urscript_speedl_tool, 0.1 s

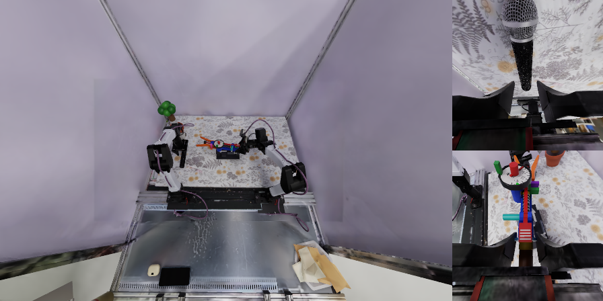R 76 794 475, -92 36 15, 21 13 97, 46. L -342 904 494, 1 100 2, 100 -1 0, 53. Camera 972, 0 87 50, 100 0 0

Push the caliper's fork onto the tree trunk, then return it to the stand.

speedl(in_tool([0.049, -0.053, 0.142, -0.19, -0.02, 0.11]), a=5) # right
rq_move(255) # right
speedl(in_tool([0.000, 0.000, 0.000, 0.00, 0.00, 0.00]), a=5) # left
rq_move(101) # left
